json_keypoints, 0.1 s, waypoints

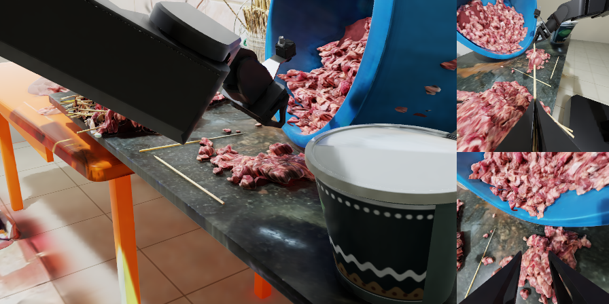R 622 -80 102, 67 22 -71, 12 -97 -19, 42. L 466 285 136, 39 -85 -35, -91 -42 0, 3. Camera 69 -748 389, 52 76 -38, 82 -57 0
{"right": {"points": [541.4, -106.3, 187.8, 617.9, -49.6, 108.3, 625.2, -110.5, 96.4]}, "left": {"points": [418.8, 387.4, 178.2, 455.7, 280.6, 136.4, 476.1, 290.0, 136.4]}}

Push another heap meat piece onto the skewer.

{"right": {"points": [553.6, -98.7, 171.4, 632.8, -51.9, 88.1, 639.1, -115.0, 82.9]}, "left": {"points": [417.6, 386.4, 178.2, 457.1, 280.8, 136.0, 475.1, 289.5, 135.9]}}
